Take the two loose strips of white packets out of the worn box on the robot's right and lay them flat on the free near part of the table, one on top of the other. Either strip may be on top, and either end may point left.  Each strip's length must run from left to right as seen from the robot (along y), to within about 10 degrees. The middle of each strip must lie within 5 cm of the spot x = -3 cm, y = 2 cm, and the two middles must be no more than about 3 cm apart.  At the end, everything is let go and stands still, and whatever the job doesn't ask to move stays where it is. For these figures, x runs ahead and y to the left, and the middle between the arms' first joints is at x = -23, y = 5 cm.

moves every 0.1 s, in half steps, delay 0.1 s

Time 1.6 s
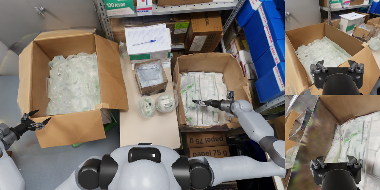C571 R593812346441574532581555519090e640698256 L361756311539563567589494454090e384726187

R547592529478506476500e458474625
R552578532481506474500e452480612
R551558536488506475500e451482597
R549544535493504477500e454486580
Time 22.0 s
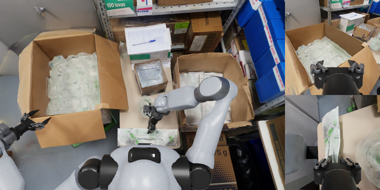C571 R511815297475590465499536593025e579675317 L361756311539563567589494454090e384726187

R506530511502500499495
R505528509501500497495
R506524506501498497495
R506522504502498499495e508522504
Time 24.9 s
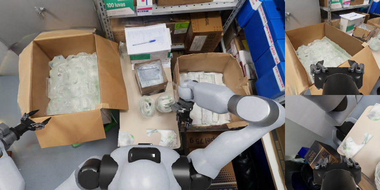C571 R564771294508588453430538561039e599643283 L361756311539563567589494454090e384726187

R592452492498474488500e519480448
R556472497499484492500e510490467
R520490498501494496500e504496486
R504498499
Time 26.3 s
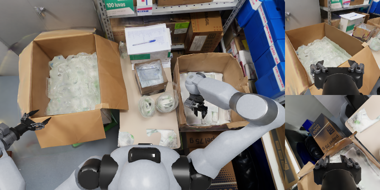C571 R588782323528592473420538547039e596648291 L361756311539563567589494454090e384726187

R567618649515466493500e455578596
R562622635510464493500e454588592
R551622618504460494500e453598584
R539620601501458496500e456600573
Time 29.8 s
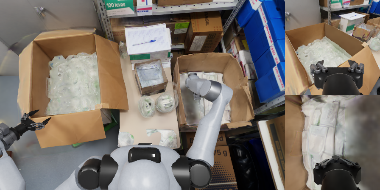C571 R610841367540592499408539493000e585696320 L361756311539563567589494454090e384726187

R529500499
R529500499
R529500499
R529500499e496500501
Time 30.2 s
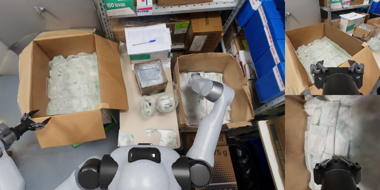C571 R615841367540592499408539493000e586696320 L361756311539563567589494454090e384726187

R530500501e494500502
R530500501
R530500501
R529500499
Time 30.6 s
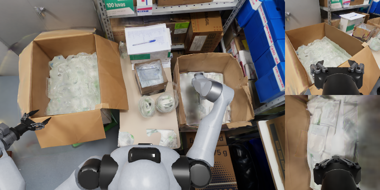C571 R620841368540592499408539493000e587697319 L361756311539563567589494454090e384726187

R529500499
R525500498
R520500498e490500503
R516500499e487500504
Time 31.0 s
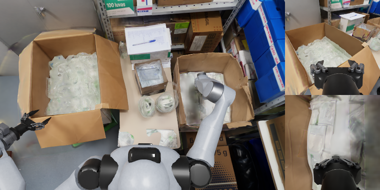C571 R625841368540592499408539493000e588697319 L361756311539563567589494454090e384726187

R515500500
R513500500
R511500501
R513500500
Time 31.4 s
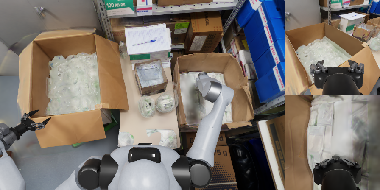C571 R626841368540592499408539493000e586697320 L361756311539563567589494454090e384726187

R514500498
R514500498e490500503
R514498498e489500504
R514498498
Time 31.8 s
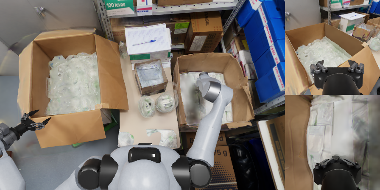C571 R626841368539592498408539493000e586697320 L361756311539563567589494454090e384726187

R512498498
R512498498
R512498498
R512498498
R512498498
R512498498
R512498498
R512498498
R512498498
R512498498
R512498498
R512498498
R510494499
R508492498
R510484497501500496500
R510480499502500493500
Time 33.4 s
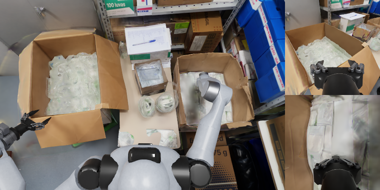C571 R626840368539592499408539493000e585696320 L361756311539563567589494454090e384726187

R510476499501500491500
R512474498501500489500
R513472500501500489500
R515474500499500492500
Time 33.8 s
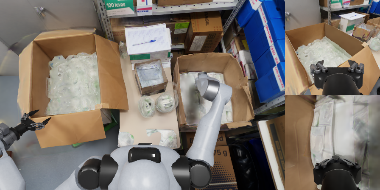C571 R626836368544590499411544493000e583693320 L361756311539563567589494454090e384726187

R515474500499500492500
R517472501501502489500
R516474499501500489514
R515476500501500491508
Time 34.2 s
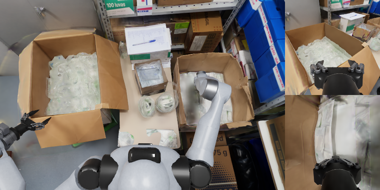C571 R627832368549587499413549493001e581691321 L361756311539563567589494454090e384726187

R515476500501500491509
R519476500501500489500
R519478500501500489509
R519478500501500489508
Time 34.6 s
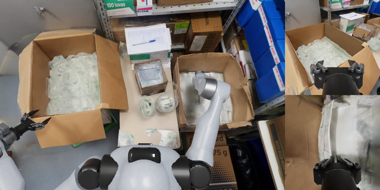C571 R628828368553585499415553493011e579689321 L361756311539563567589494454090e384726187

R521478500501500489511
R521482500501500491508
R521484500501502491511e511498496
R523482499501502489508e513500496
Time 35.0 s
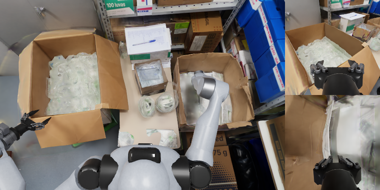C571 R630825368558581499419558494023e578688321 L361756311539563567589494454090e384726187

R521486500501500491511
R521490500501500491508
R516494499501500496505
R510500499
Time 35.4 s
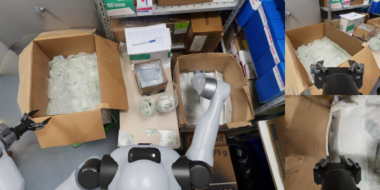C571 R633823369562578500422562494033e579688321 L361756311539563567589494454090e384726187

R508500498
R510500497
R510500497
R508500498
R508500498
R508500498
R508500498
R508500498
R508500498
R508500498
R508500498
R516496497501500485500
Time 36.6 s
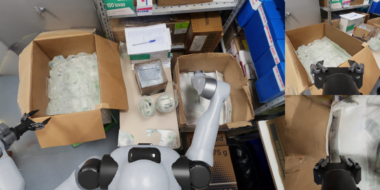C571 R633823369562578500422562494033e578690321 L361756311539563567589494454090e384726187

R525492498503500472500
R520498498500500468500
R518500498500500473500
R513502500500500481500e507538502
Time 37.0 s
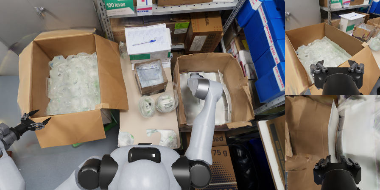C571 R638821369577563501437577495034e574696323 L361756311539563567589494454090e384726187

R508502499501500485500e516534499
R506500498501502485500
R502492499501500491500
R497484505
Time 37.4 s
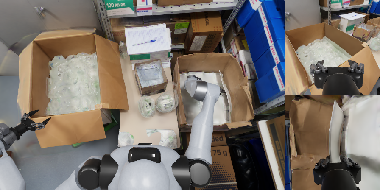C571 R640822368583555501445583495034e575701323 L361756311539563567589494454090e384726187

R499484504e520490496
R501492502e520498496
R499502496
hold
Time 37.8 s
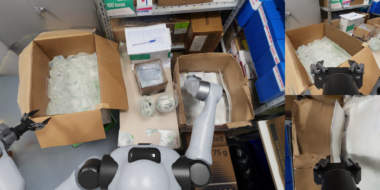C571 R640820368583555501445583495034e577699323 L361756311539563567589494454090e384726187

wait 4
R509494501500500513500
R515488501498500528500
R523490501500502532500
R521504500500502532500
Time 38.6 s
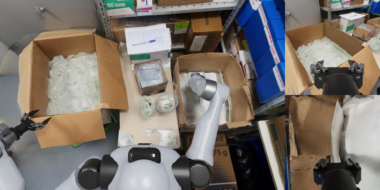C571 R642818369573568501432573495034e583693320 L361756311539563567589494454090e384726187

R518520496498502532490
R517520501499502530490
R511512503500500519493
R505510503500500519484e507490496
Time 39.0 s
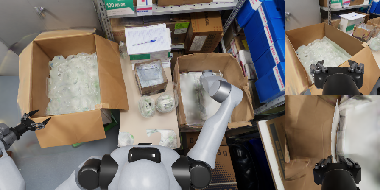C571 R645822368559581499419558494025e592689316 L361756311539563567589494454090e384726187

R497516503500500525485e505492496
R508506504500500515490
R505504503502502506487
R502502499500500500490
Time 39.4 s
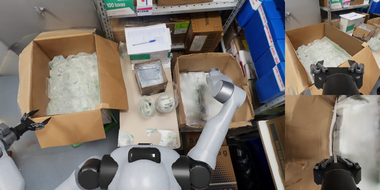C571 R644823369548588499413548494006e593687315 L361756311539563567589494454090e384726187

R500500500500500500495e478498511
R500498500500500500495e473496513
R496490499500500500495
R491482499
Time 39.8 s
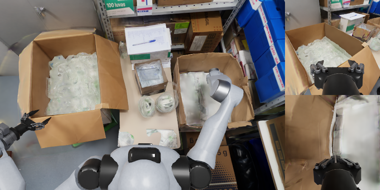C571 R644823368548588499412548494006e591686316 L361756311539563567589494454090e384726187

R492488502
R496496501e487496504
Re489500506
hold
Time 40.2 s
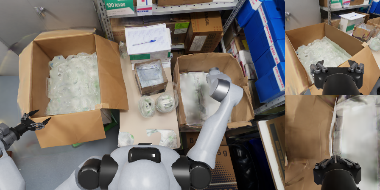C571 R643821368548588499412548494006e590685316 L361756311539563567589494454090e384726187

hold
hold
R495492504502502499495e499494498
R486472509507510502495e506476492
R469446516514520506495e515452481
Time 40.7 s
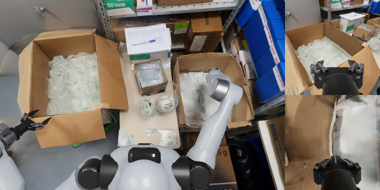C571 R642819369548588499412548497006e590681315 L361756311539563567589494454090e384726187

R453420517518528511495e524430465
R428400517520532517495e531416452
R414380513521532519495e537408438
R394366504518530524495e539406425
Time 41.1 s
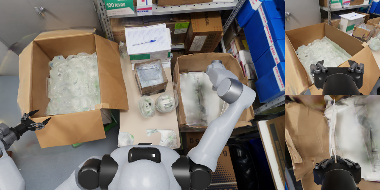C571 R631798373540592502411538525006e596667306 L361756311539563567589494454090e384726187

R380358492514528529495e540412414
R372350482512522530495e540420407
R371350472509512527495e538432404
R376356460504504526495e535446407
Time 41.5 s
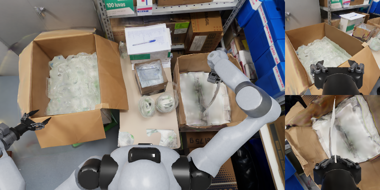C571 R607767369522598503412518543006e603652289 L361756311539563567589494454090e384726187

R389370456504498524495e531460414
R413390457504496518495e525470427
R435416460502494512495e518480444
R460450475501494508495e512490467
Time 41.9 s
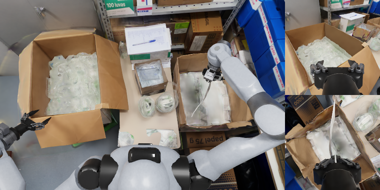C571 R589744359508600505409506542006e608644275 L361756311539563567589494454090e384726187

R484482490e506498487
hold
hold
hold
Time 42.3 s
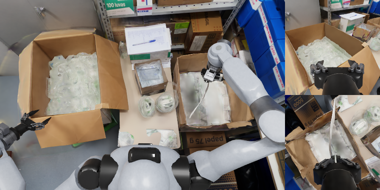C571 R587742358507600505409504541006e609643272 L361756311539563567589494454090e384726187

hold
R495500497500502500495e498498501
R481504487498508501495e490494503
R460510475495516504495e481486506
R445516461490522503495e470480510
R436520445486528502495e462476512
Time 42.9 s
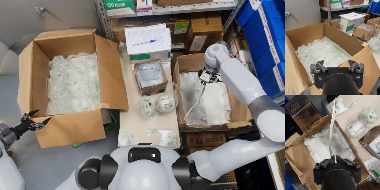C571 R579744353504600500414503550006e606641273 L361756311539563567589494454090e384726187

R429524428482532502495e455472510
R428526412479538498495e451470510
R429524397475544493495e446470509
R432520385472548490495e442470510
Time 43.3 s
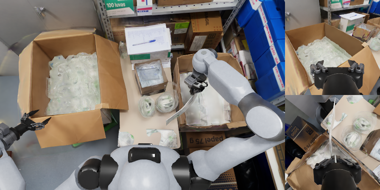C571 R565749336501599484432512572006e596636275 L361756311539563567589494454090e384726187

R436516378469548487495e440472509
R443512373465550484495e439474507
R449506374464550480495e439476507
R455498380466548479495e442480504
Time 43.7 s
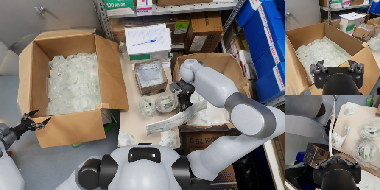C571 R553753310500592460466538586006e584630276 L361756311539563567589494454090e384726187

R457492392470544478495e448482500
R464490407472538479495e452486501
R471490423476530483495e461490502
R480492443482522485495e472494503
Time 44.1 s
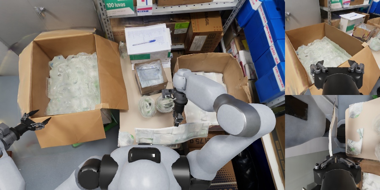C571 R545751289497581442497558581006e575627277 L361756311539563567589494454090e384726187

R488496468491514490495e482496502
R496498489496506495495e492498501
hold
hold
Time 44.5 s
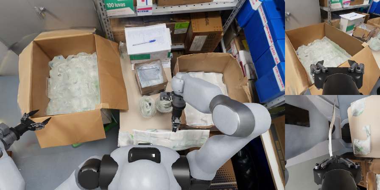C571 R544750284497579439504561579006e573627277 L361756311539563567589494454090e384726187

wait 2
R499510503e501504508
R487534511503498501495e498516528
R470564518507496502495e498530553
R456588520509496503495e496544573
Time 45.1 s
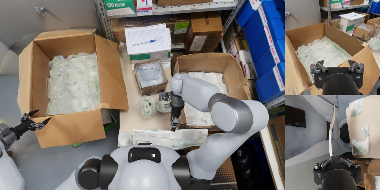C571 R541757287498581441504559581006e572631283 L361756311539563567589494454090e384726187

R445606518510496505495e494560586
R435616513508496506495e494574594
R428616504508498506495e494584592
R427610496508500506495e493588584
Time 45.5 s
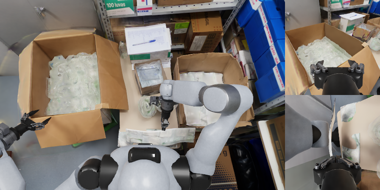C571 R528780291496586449500551586006e571644299 L361756311539563567589494454090e384726187

R431598488508500506495e495586571
R438582484506500506495e496580558
R451560484504500505495e496564541
R469534489e497540524
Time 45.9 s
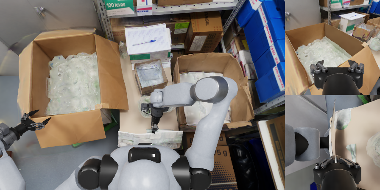C571 R516798289492588454499546589006e570658311 L361756311539563567589494454090e384726187

R486512496e499516509
R496504501
hold
hold
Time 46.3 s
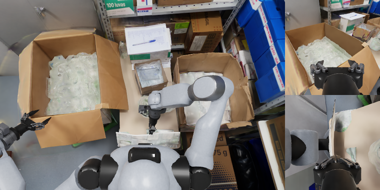C571 R514799289492588453498547588006e570662314 L361756311539563567589494454090e384726187

hold
R500510500501500502508
R500518500
R501518502
R501516508
R499516517502500499500
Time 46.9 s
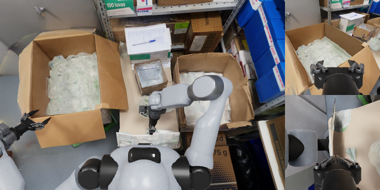C571 R514802289491588454498547589006e570664315 L361756311539563567589494454090e384726187

R501518523504500501500
R500520527506500500500
R501522529508500499508
R502524531511498501500
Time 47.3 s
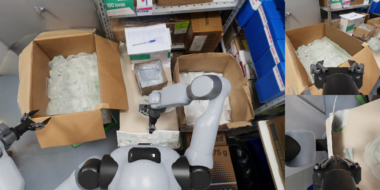C571 R514805293491589455499545589010e569666316 L361756311539563567589494454090e384726187

R502524531513498500508
R501526529513500500508
R501526529510500499508
R502526527508500499508
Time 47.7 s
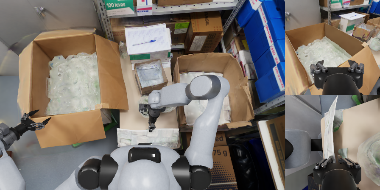C571 R514808297492591460499540592018e568667317 L361756311539563567589494454090e384726187

R502528527508500499508
R502528525506500500508
R503528522506498500508e507524508
R502528518506498500508e509526510
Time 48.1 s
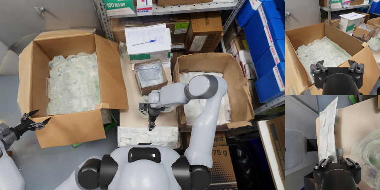C571 R514812301492593463498537593024e568670318 L361756311539563567589494454090e384726187

R502528514504500501508
R502526512
R503524510500500500508
R502520508
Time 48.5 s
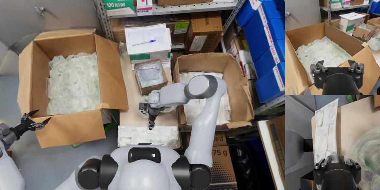C571 R514817303491593465498535594028e568674320 L361756311539563567589494454090e384726187

R504518505500500500508
R503510503500500500514
R503504503502500499506
R501496504502498499510
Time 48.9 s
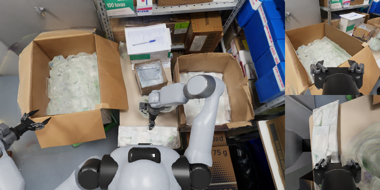C571 R514819304491593465499535594037e568676320 L361756311539563567589494454090e384726187

R501492504500498500506e510502499
R499486504500500500505e514498498
R499482503
R499476496
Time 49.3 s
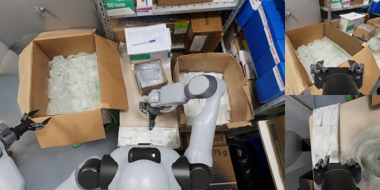C571 R514817305492593465498535594042e569675320 L361756311539563567589494454090e384726187

R500472494
R499482496
R499494498
hold
